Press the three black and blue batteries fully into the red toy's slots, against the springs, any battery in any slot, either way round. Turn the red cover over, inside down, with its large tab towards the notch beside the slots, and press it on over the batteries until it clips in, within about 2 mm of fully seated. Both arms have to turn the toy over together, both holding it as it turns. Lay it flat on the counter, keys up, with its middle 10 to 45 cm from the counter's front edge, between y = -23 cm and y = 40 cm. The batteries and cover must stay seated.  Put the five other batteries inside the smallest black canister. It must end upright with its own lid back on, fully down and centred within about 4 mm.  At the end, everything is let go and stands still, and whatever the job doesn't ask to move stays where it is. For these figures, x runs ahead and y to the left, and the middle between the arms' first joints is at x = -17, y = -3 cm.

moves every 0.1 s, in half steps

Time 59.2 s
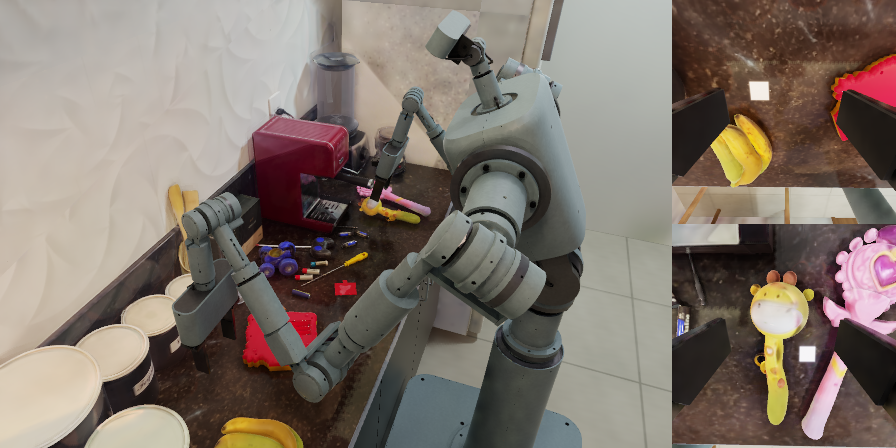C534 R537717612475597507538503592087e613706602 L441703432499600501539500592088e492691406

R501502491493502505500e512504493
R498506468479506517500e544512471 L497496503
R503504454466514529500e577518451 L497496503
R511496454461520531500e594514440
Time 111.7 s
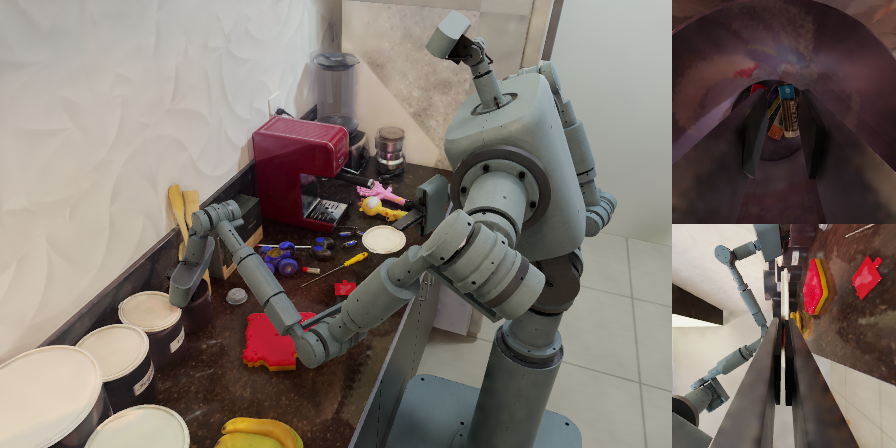C534 R541697532426507433505600505002e669692532 L407726492470593523524485596024e491688422

hold
hold
hold
L512466493
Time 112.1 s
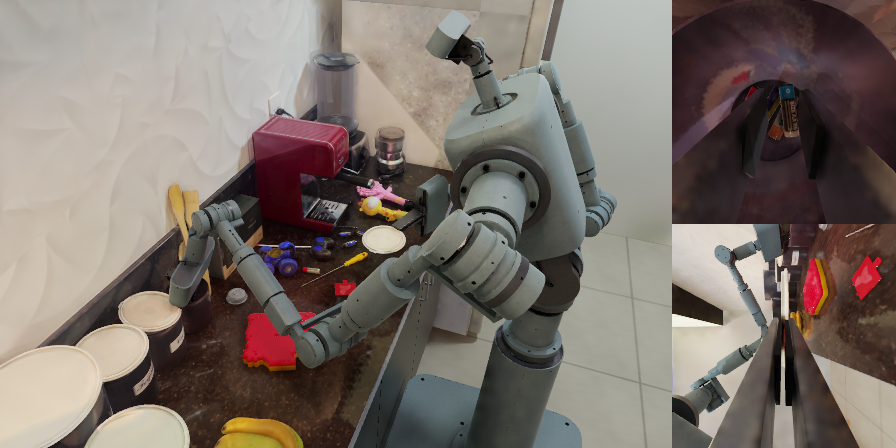C534 R541697532426507433505600505002e669692532 L408725492470593522524485596024e491687422

L523430482
L525418481
L525416481
L520424485501500502513e481486497
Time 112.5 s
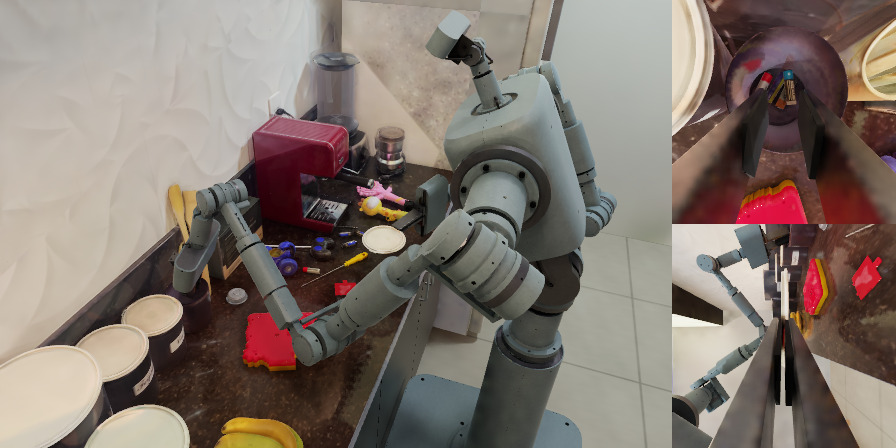C534 R541697532426507433505600505002e669692532 L414709487471593522524485596028e490686422

L515434489503500501513e480482498
L508464492
L500490500
hold
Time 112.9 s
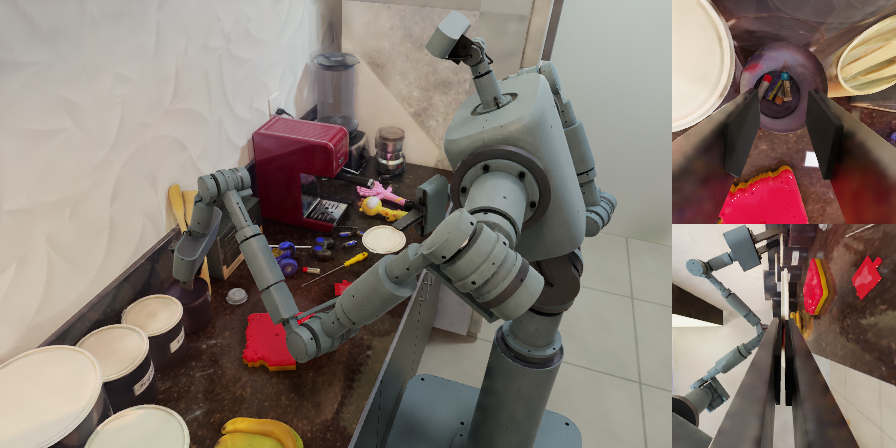C534 R541697532426507433505600505002e669692532 L415701487470593523525484596036e487684422

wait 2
L510504513499500498500e500498504
L537514548500500494500e502496516
L571528588501502487500e504492531
L604538617501504480500e507488544
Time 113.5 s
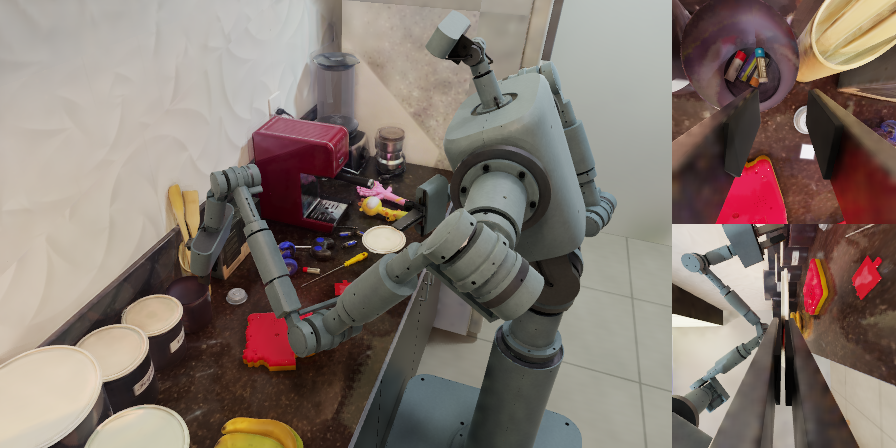C534 R541697532426507433505600505002e669692532 L423706495476594523523483596036e488684424

L633542629497504477500e511484554
L654544627493502477500e512482560
L661546613491498478500e516480560
L660544594488498481500e517480558
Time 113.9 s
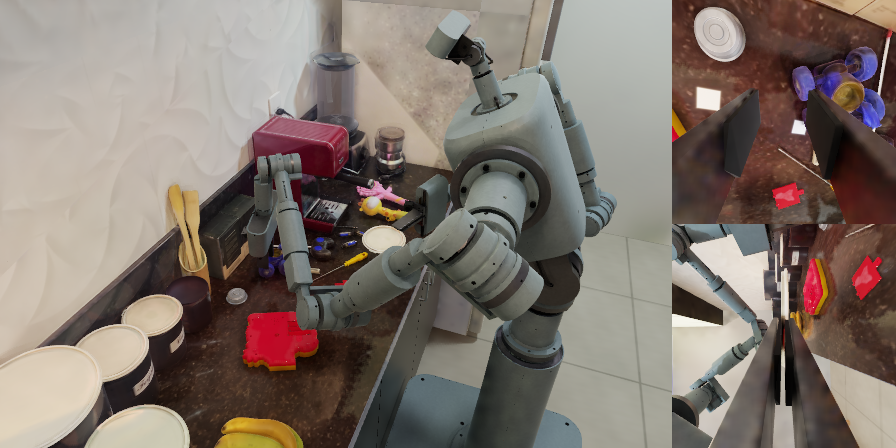C534 R541697532426507433505600505002e669692532 L459717524494598517518484597036e491679438

L646540570486498486500e518478553
L625532550487496490500e517482547
L591524532489496494500e513484536
L552514515492498497500e507490521
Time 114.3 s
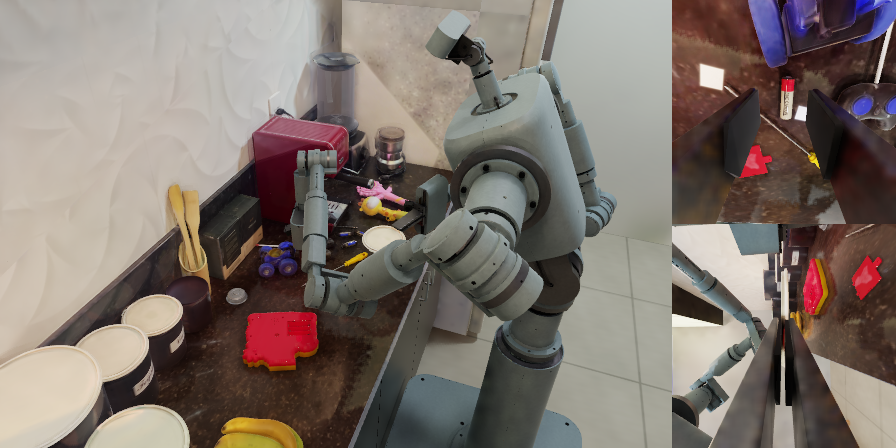C534 R541697532426507433505600505002e669692532 L483723534501600508514492599036e494676446

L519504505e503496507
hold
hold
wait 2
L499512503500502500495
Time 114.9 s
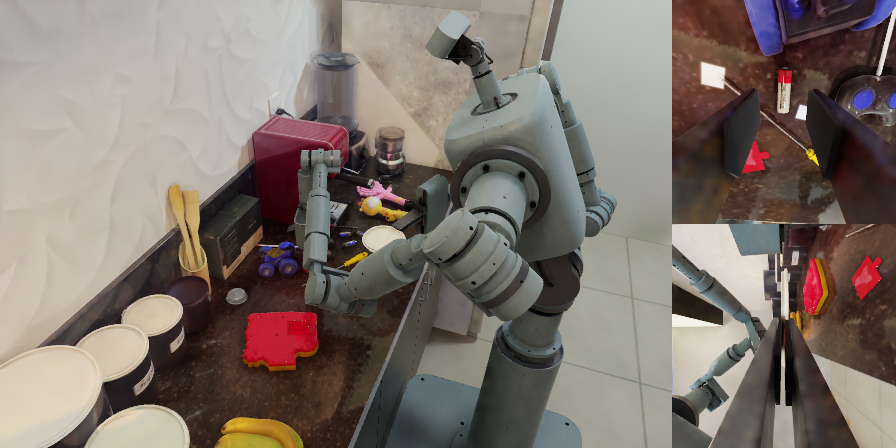C534 R541697532426507433505600505002e669692532 L484724535501600508514492599035e495676447

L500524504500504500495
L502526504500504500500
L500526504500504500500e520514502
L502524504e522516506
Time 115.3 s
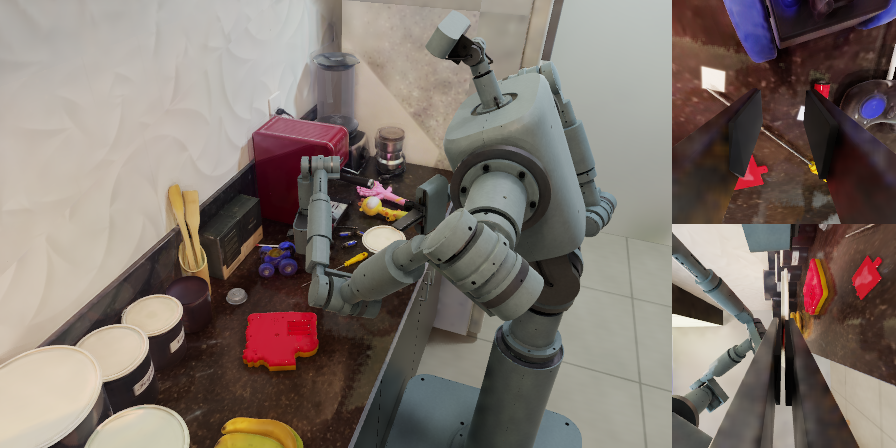C534 R541697532426507433505600505002e669692532 L484729536501600508517492598033e496677447

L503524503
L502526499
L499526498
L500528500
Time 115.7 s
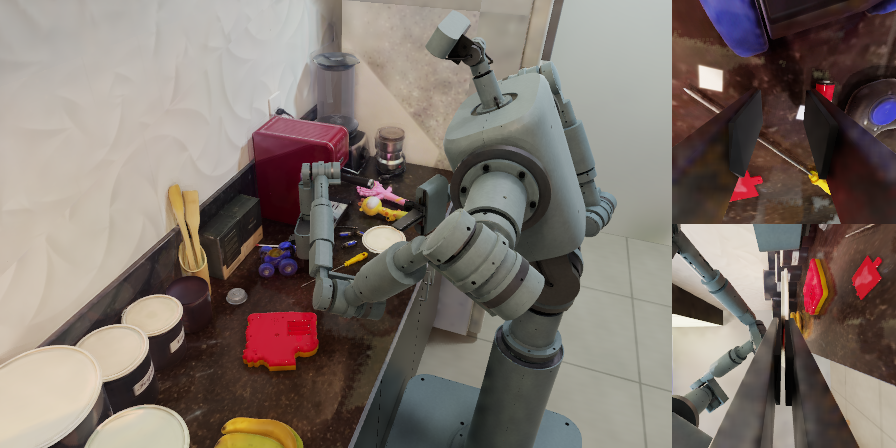C534 R541697532426507433505600505002e669692532 L485734537501600509517491598033e498679447

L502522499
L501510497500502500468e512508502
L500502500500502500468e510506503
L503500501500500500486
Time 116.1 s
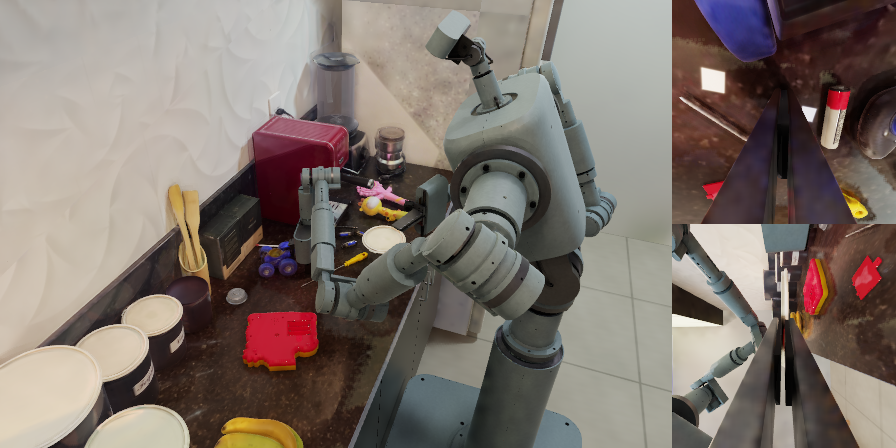C534 R541697532426507433505600505002e669692532 L484736536501600508518493598000e499680447

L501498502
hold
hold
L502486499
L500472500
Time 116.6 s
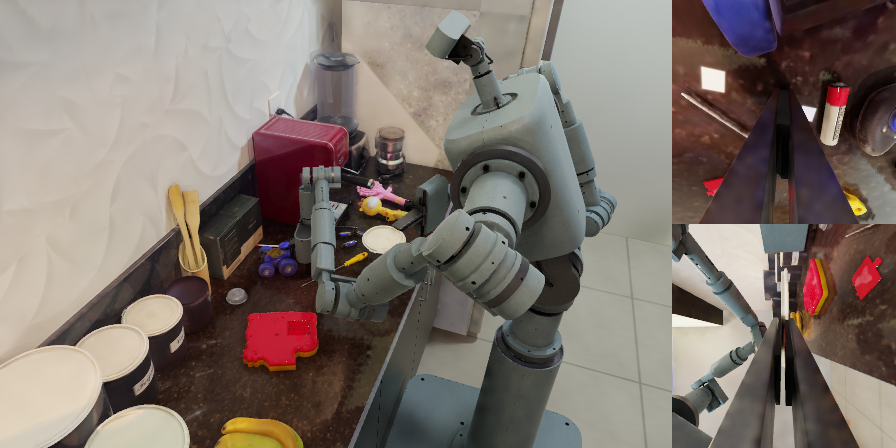C534 R541697532426507433505600505002e669692532 L485735536501600507518493598000e499680447

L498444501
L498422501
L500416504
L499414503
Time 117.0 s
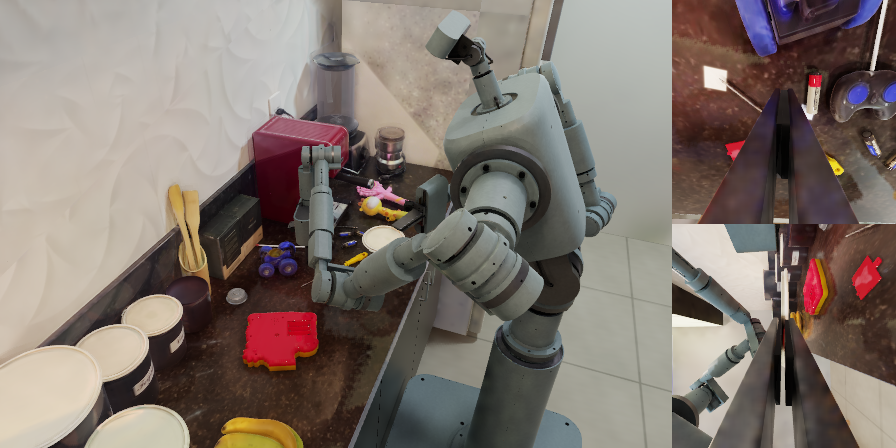C534 R541697532426507433505600505002e669692532 L485719535501600507518493598000e497676450

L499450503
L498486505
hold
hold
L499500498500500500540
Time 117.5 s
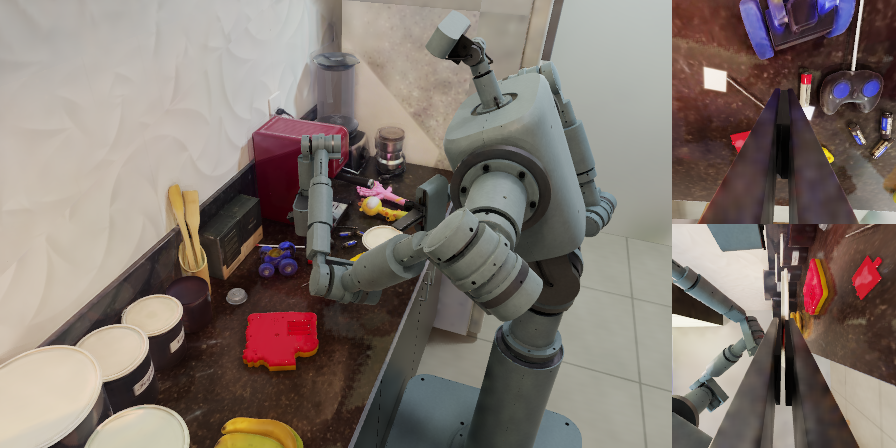C534 R541697532426507433505600505002e669692532 L484715536501600508518492598007e496673452

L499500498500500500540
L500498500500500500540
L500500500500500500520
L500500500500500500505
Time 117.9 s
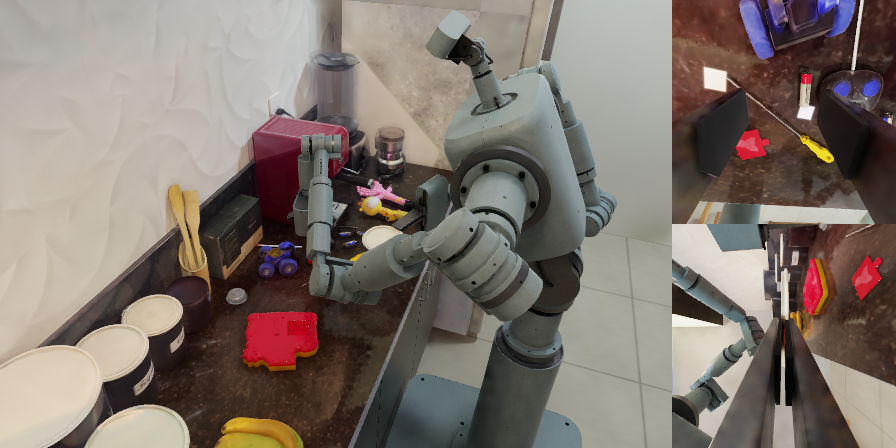C534 R541697532426507433505600505002e669692532 L484715536501600508518492598056e496673452

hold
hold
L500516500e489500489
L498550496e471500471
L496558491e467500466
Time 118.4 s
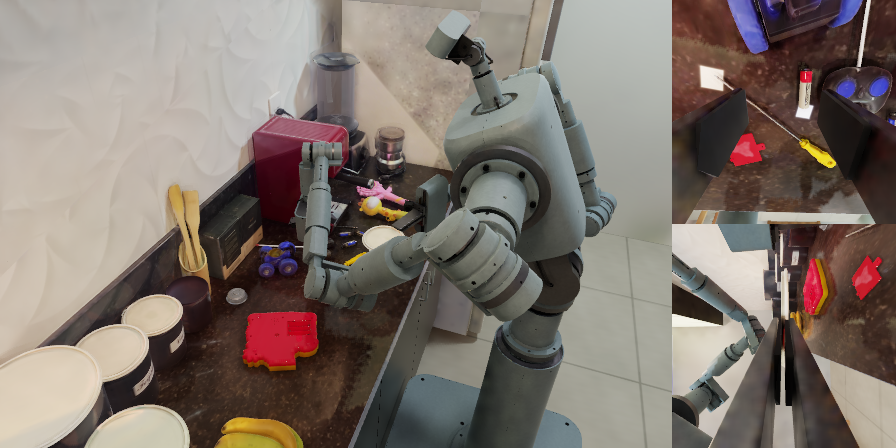C534 R541697532426507433505600505002e669692532 L485721537502600509518491598056e494673449

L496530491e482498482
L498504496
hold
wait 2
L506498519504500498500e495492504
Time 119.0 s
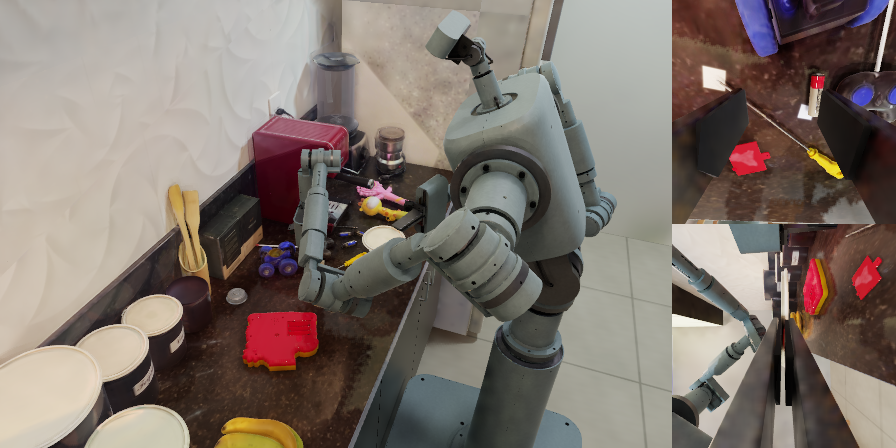C534 R541697532426507433505600505002e669692532 L485723536502600508518491598056e491673447

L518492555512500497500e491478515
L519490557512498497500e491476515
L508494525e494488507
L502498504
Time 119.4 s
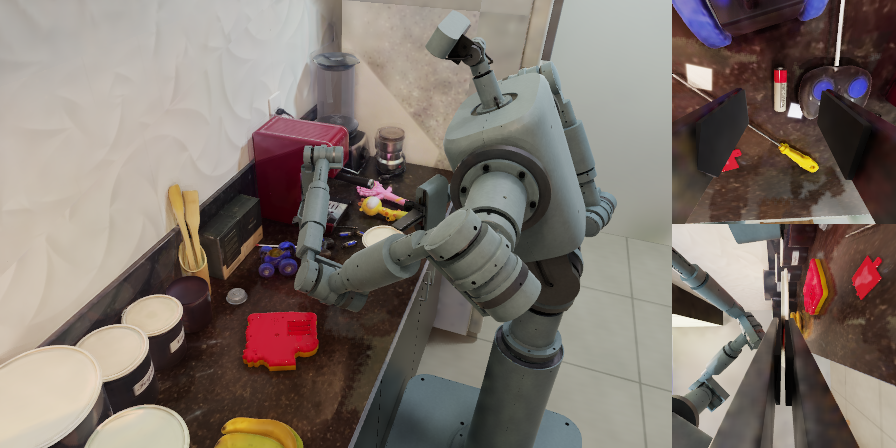C534 R541697532426507433505600505002e669692532 L487722544503599515517485597056e490669449

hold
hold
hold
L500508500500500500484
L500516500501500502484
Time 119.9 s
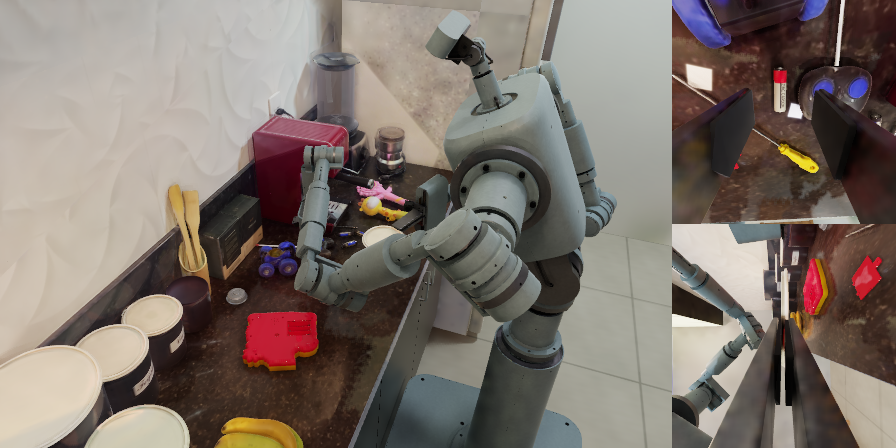C534 R541697532426507433505600505002e669692532 L487723545502599515517485597044e491670449

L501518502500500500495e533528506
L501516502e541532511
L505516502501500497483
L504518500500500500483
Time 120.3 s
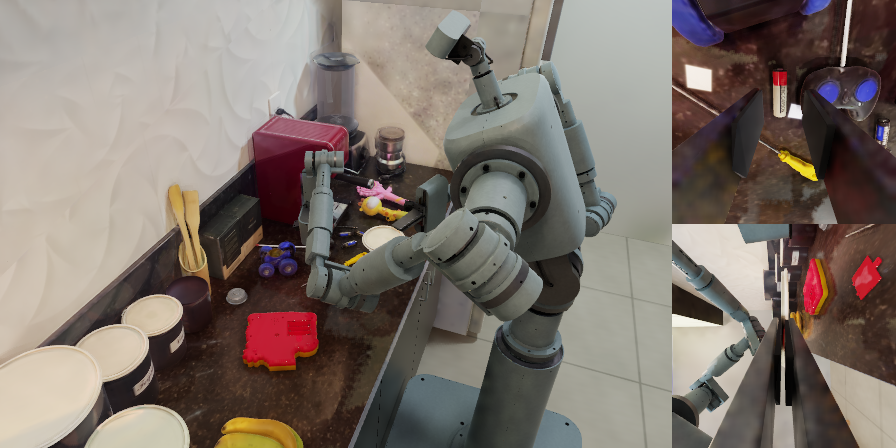C534 R541697532426507433505600505002e669692532 L488726545503599515517485597031e495674450

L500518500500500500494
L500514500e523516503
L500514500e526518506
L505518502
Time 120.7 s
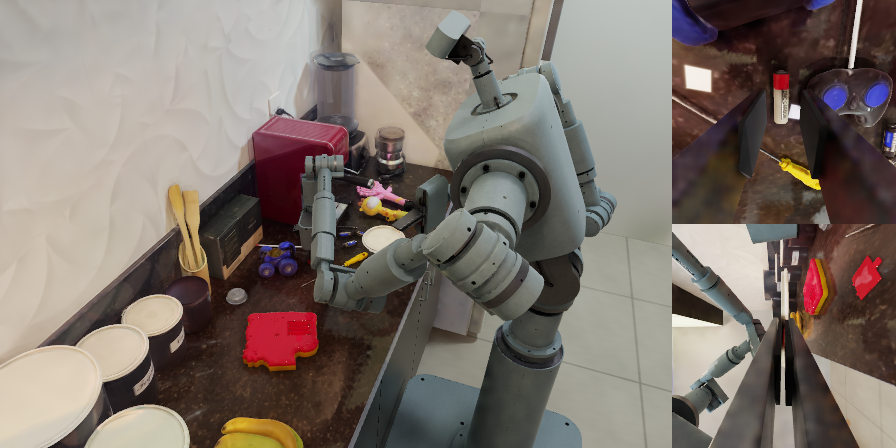C534 R541697532426507433505600505002e669692532 L487729545502599515517485597026e499677450

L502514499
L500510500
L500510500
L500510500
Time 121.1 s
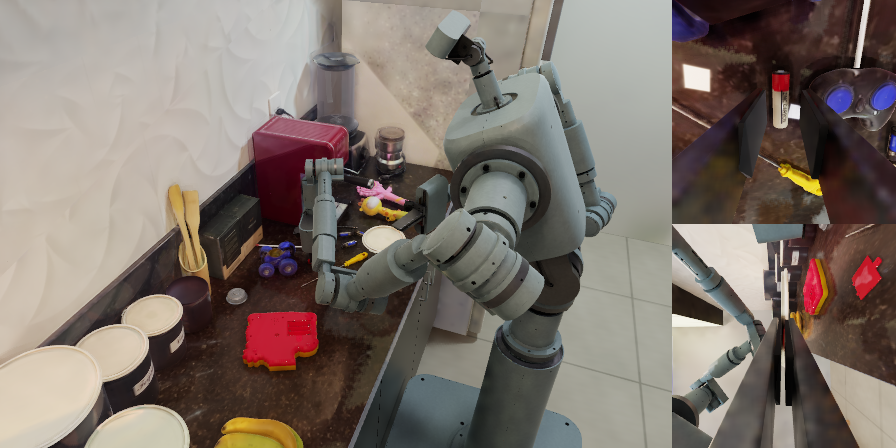C534 R541697532426507433505600505002e669692532 L488732545503599515517485597026e499678450

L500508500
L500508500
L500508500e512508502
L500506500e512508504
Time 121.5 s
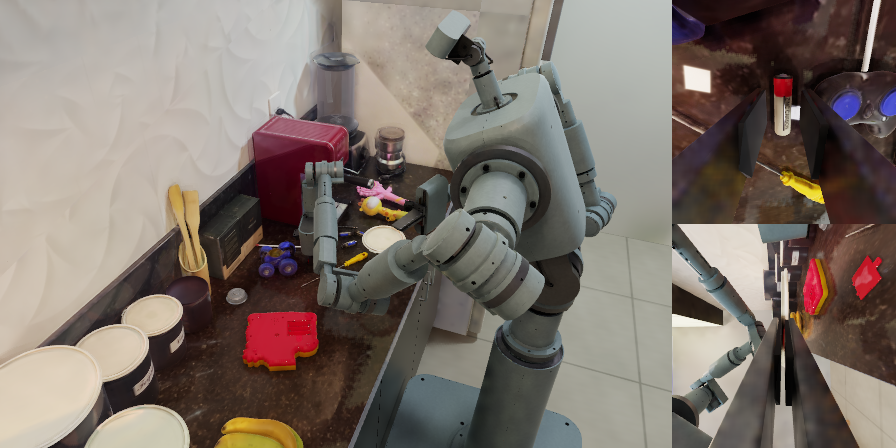C534 R541697532426507433505600505002e669692532 L487734545502599515517485597026e500678450

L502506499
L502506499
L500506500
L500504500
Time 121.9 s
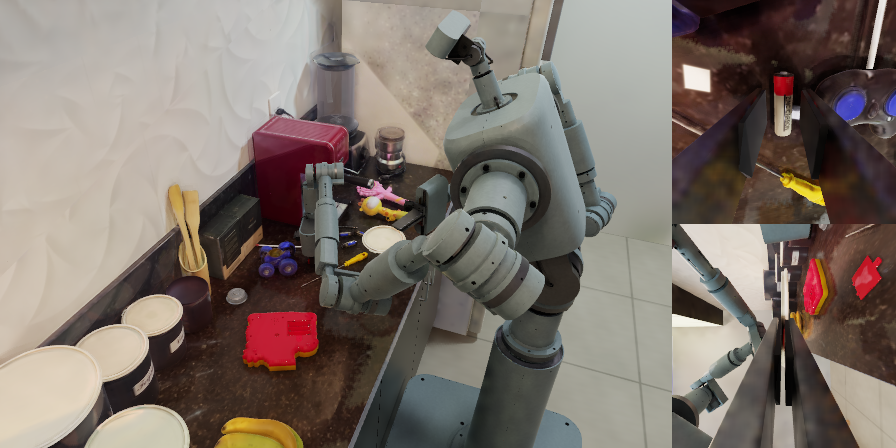C534 R541697532426507433505600505002e669692532 L488735545503599515517485597026e501679450

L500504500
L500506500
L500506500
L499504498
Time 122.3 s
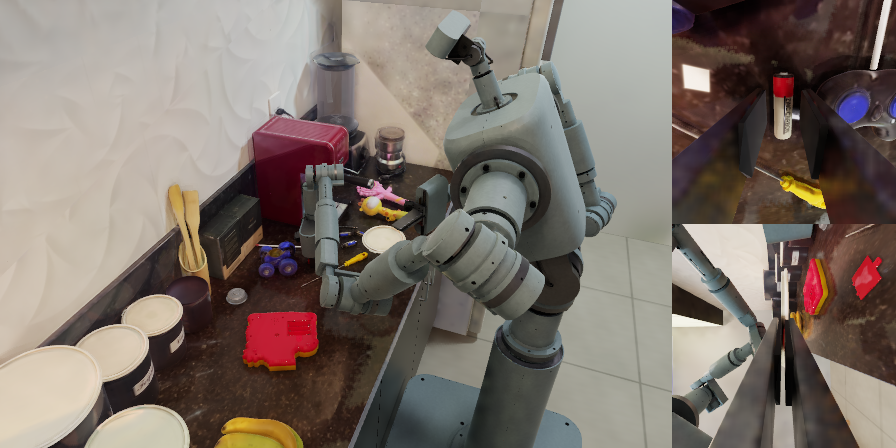C534 R541697532426507433505600505002e669692532 L488736545503599515517485597026e502679450

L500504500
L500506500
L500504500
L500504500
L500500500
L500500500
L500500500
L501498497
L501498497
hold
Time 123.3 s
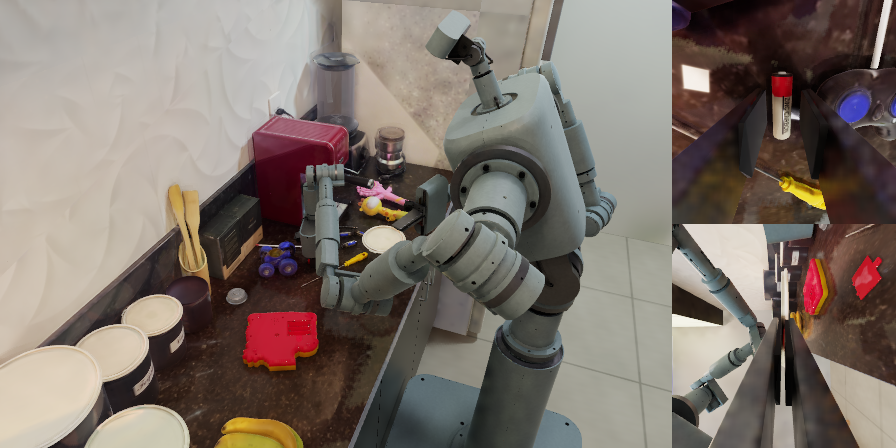C534 R541697532426507433505600505002e669692532 L488736545503599515517484597026e502679450

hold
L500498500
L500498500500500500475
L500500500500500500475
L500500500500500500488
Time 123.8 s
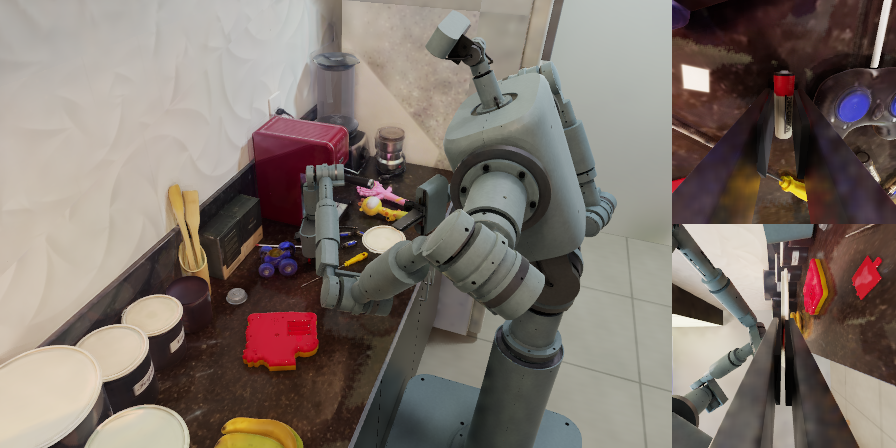C534 R541697532426507433505600505002e669692532 L488736546503599515517484597013e502679450

L500498500500500500488
L500498500500500500488
L500486500
L500472500
L500444500
L501422502
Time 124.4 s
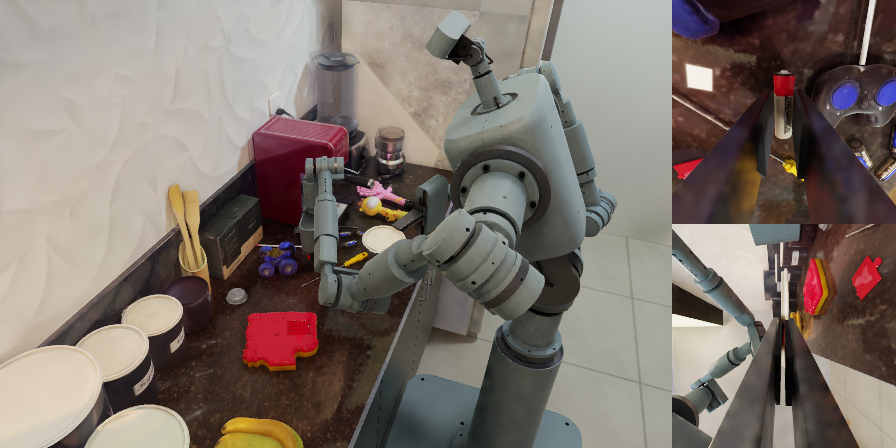C534 R541697532426507433505600505002e669692532 L488728544503599514517486597013e500677451

L497416503
L499414503
L499450503
L500486504
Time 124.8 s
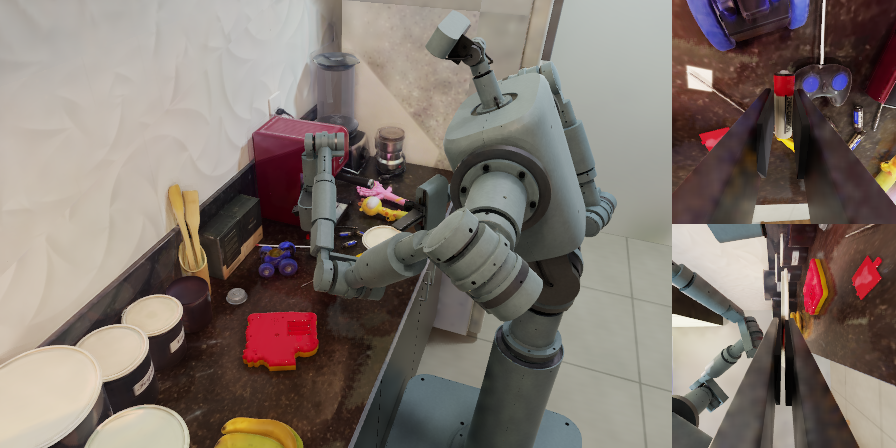C534 R541697532426507433505600505002e669692532 L488714545502599515518485597013e498672454

hold
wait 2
L493498499e499502498
L470492495503502503490e499506492
L441486488509504505490e496512484
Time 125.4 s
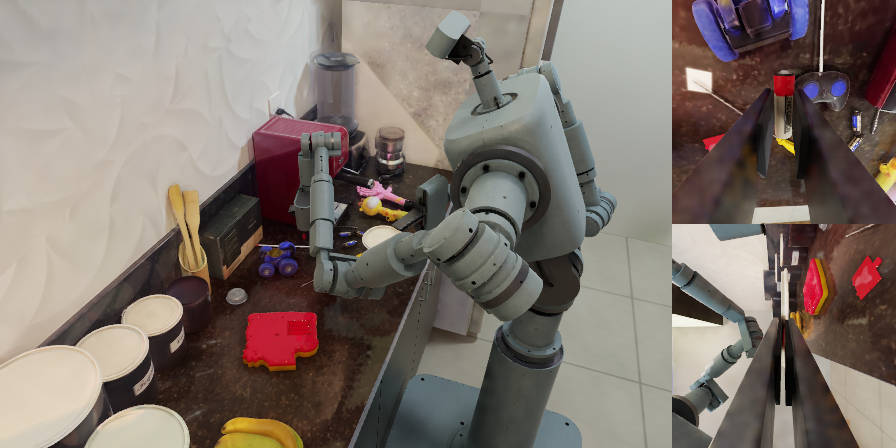C534 R541697532426507433505600505002e669692532 L483713545501598517519483597013e498673453

L417482476512504508490e495518476
L392478462511502511490e495520472
L376476445512502513490e497520471
L365478428511500515490e497524467
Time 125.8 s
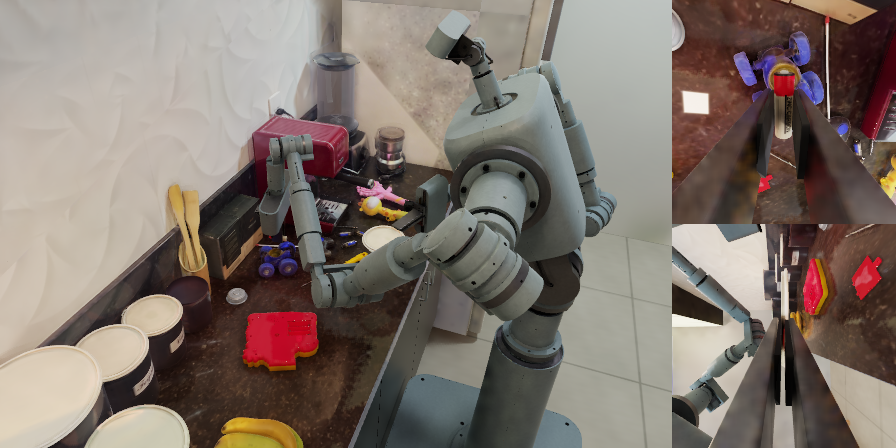C534 R541697532426507433505600505002e669692532 L459707535493596526524476594013e497677448

L358482407508498518490e496524465
L361484388504498520490e498524464
L368488375499496518490e499522466
L387494371498494516490e500518470
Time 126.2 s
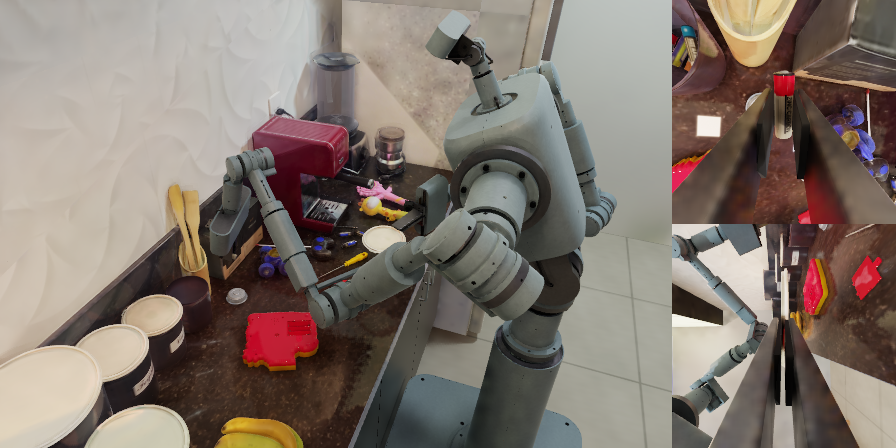C534 R541697532426507433505600505002e669692532 L430704511479594527526479594013e497682441

L405498375497494514490e501518471
L426500388494494511490e501514476
L450500415495494509490e500508485
L473500450497496503490e501506491
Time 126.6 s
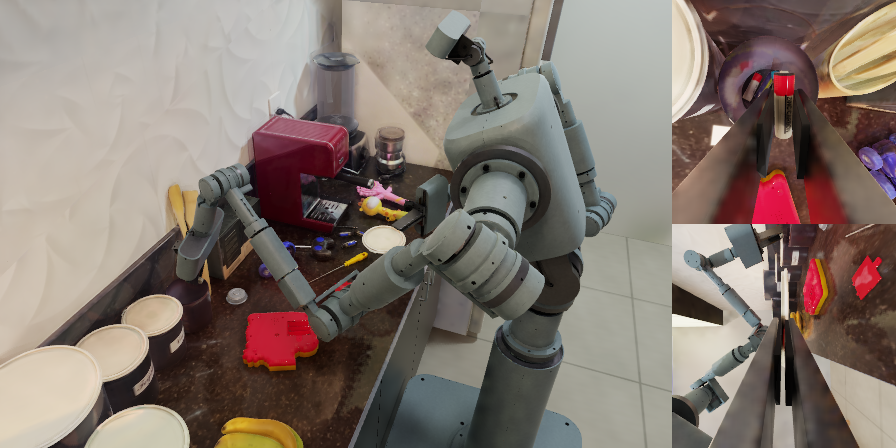C534 R541697532426507433505600505002e669692532 L415704490471593523524484596013e497685436

L491502482e498502496
hold
hold
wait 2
L496510502
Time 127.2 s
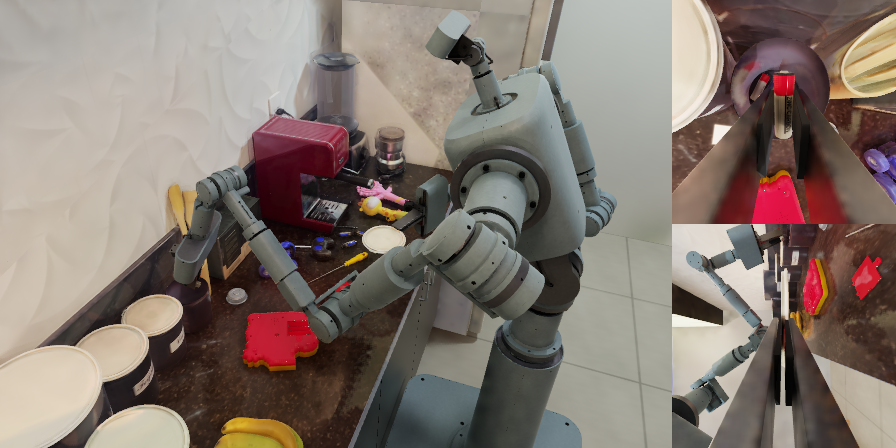C534 R541697532426507433505600505002e669692532 L415705488471593522524484596013e497685435

L493522505
L495526504e485510463
L495528504e479508455
L492528501
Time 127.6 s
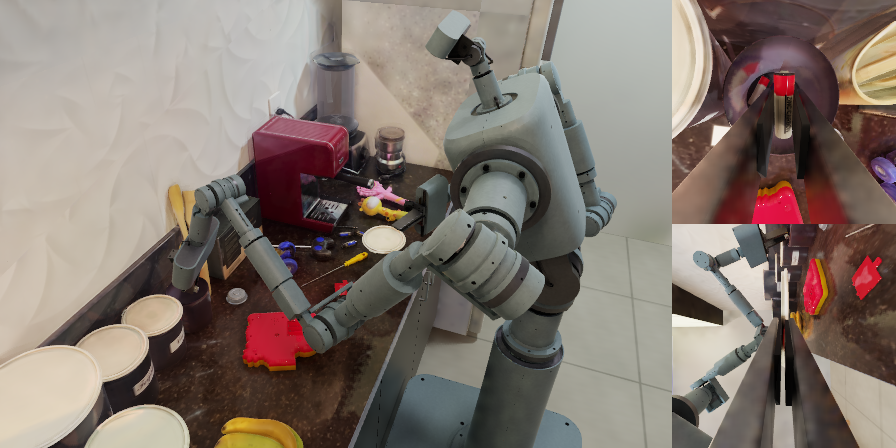C534 R541697532426507433505600505002e669692532 L413710489470593523524484596013e495687429

L493526503
L493526505e489504474
L495520504e485502469
L494520500
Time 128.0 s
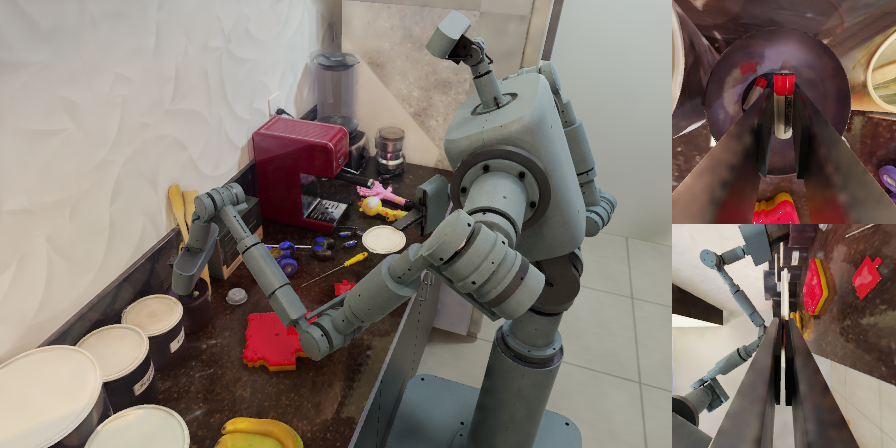C534 R541697532426507433505600505002e669692532 L412714490471593523524484596013e493687426

L493524503
L493526505
L492526508e490500480
L492526508e488500477
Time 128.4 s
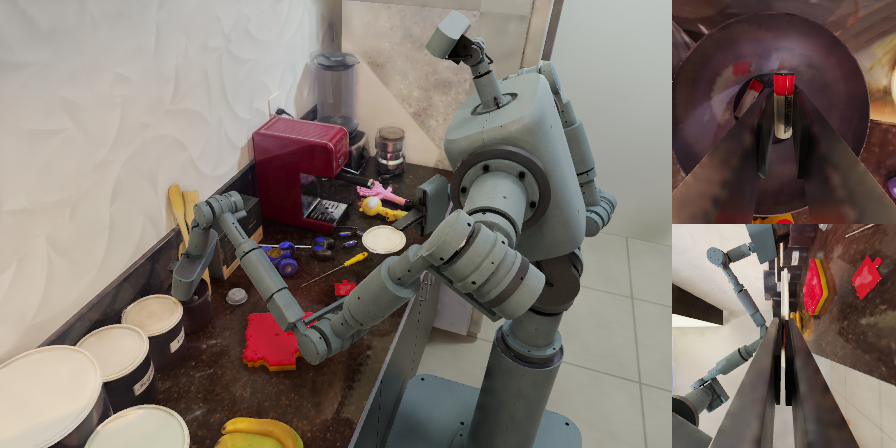C534 R541697532426507433505600505002e669692532 L410720492471593523524484596013e493688424

L490526502
L493526503
L495518504
L499506503500500500514
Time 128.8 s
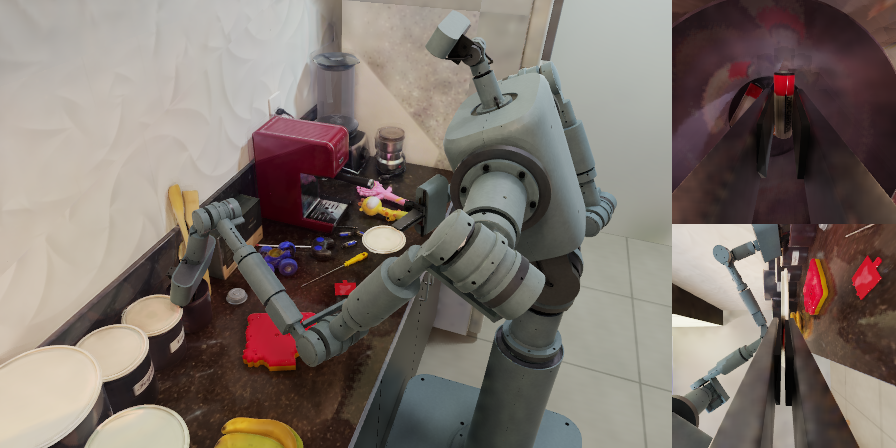C534 R541697532426507433505600505002e669692532 L408725492471593522524484596016e492688422

L500502500500500500510e496500491
hold
hold
hold
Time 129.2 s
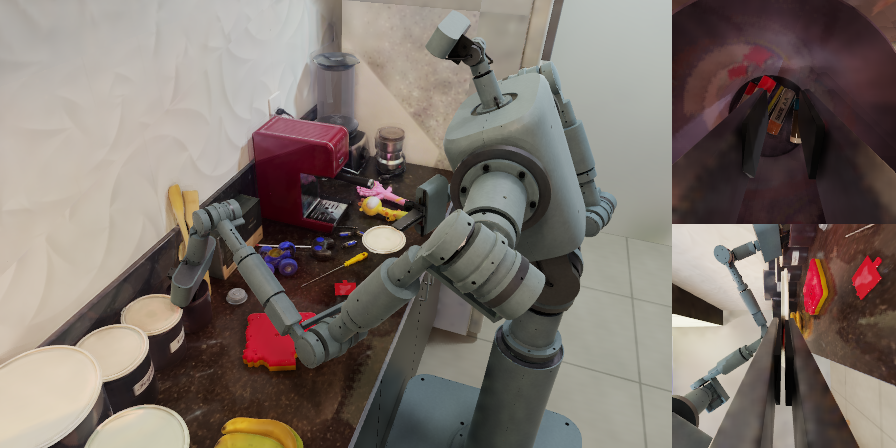C534 R541697532426507433505600505002e669692532 L408725492471593522524485596023e491688421

hold
hold
L515456489
L528412480
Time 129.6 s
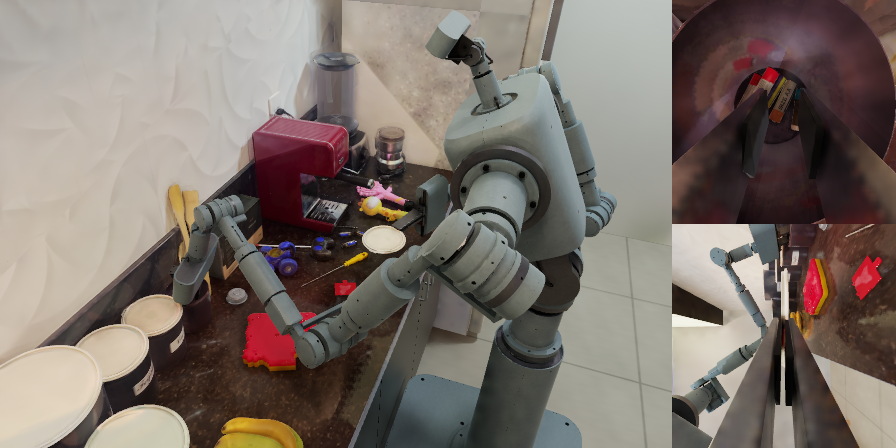C534 R541697532426507433505600505002e669692532 L411723491472594522523485596023e491688421

L527402480501502502500
L525408477499504503500
L517434482492518508514
L508456488487530512514
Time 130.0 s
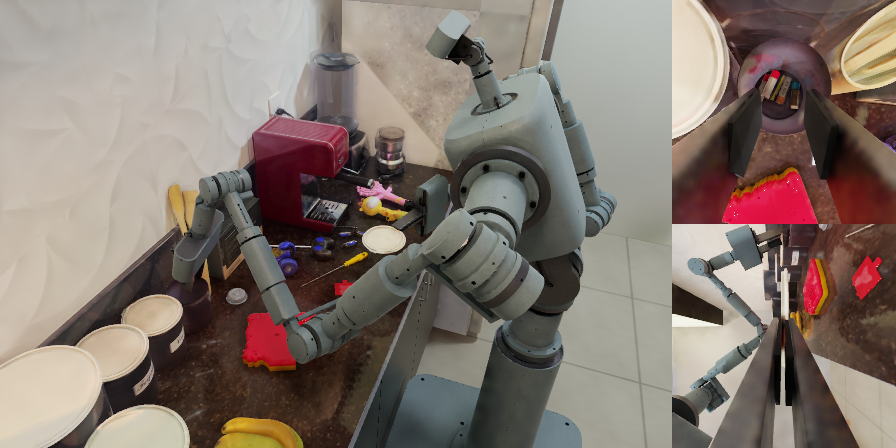C534 R541697532426507433505600505002e669692532 L416703486470593521533489594035e487684421

L507462486486530512516
L509464485486530512513
L507462486486530512516
L507464484486530512513
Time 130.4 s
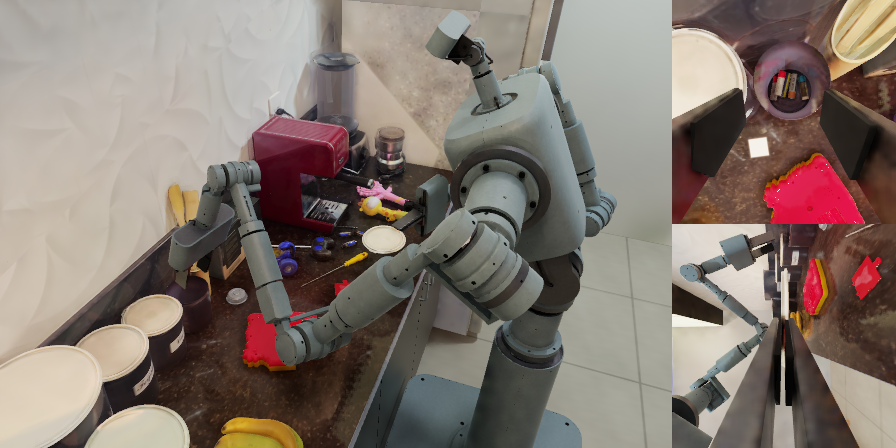C534 R541697532426507433505600505002e669692532 L418695483466592518555504584062e483681417

L507462484486530512515
L507462486485530511512e488488496
L507462486485532511516e489490500
L508464488486530512513
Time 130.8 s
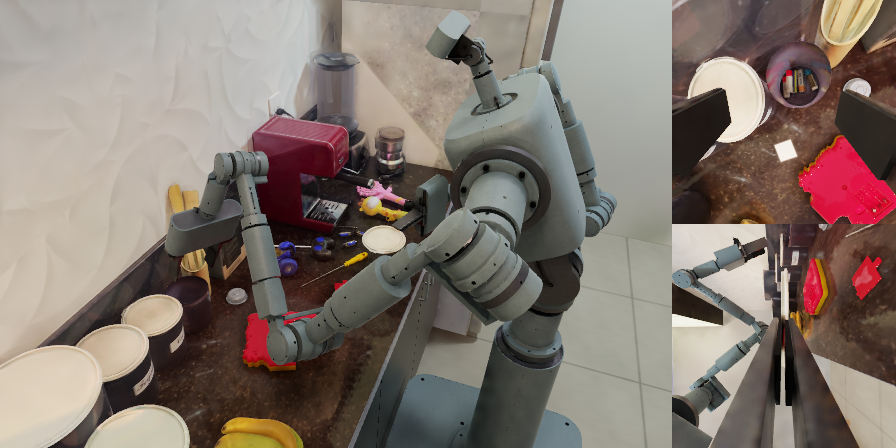C534 R541697532426507433505600505002e669692532 L420687480462591516572518567087e479678415

L503480492492516508500
L501494497
hold
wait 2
R487500501498500501500e491506504
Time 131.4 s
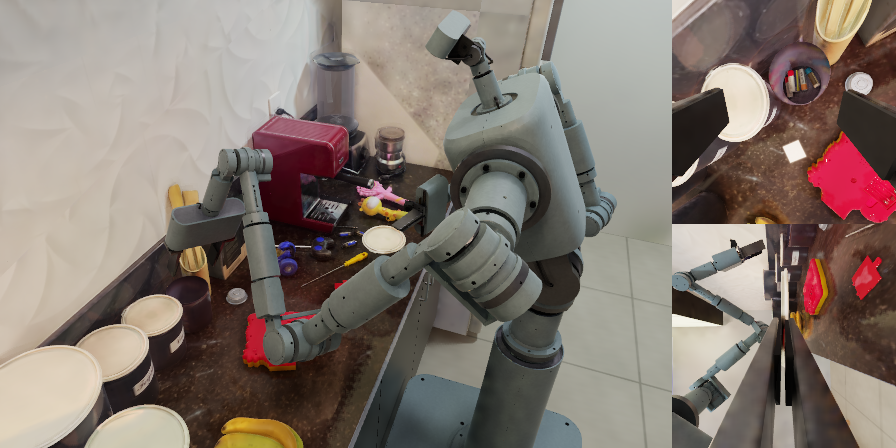C534 R541697532426507433505600505002e667693532 L420685480461591516575521563089e478677414

R452502500493504503500e473520507
R409504499487508505500e448534511
R372502488483510505500e423544517
R339500476480510504500e400548520
